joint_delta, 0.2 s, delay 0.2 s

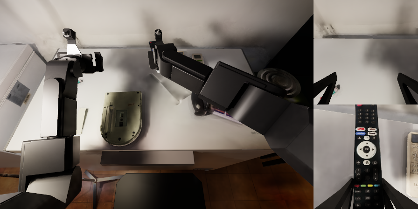R joints -50 4 66 -64 -48 -42 50, 708 8 77, 60 10 -80, 17 -99 0, 44. L joints 17 -12 4 94 12 -4 -52, 656 288 145, 86 0 -50, 0 -100 -1, 99. Torso joints 20. Base. Camera 219 22 530, 51 -1 -86, -1 -100 0

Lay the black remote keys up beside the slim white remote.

R521489464568501463451485 L500500500500500500500499 B500500500
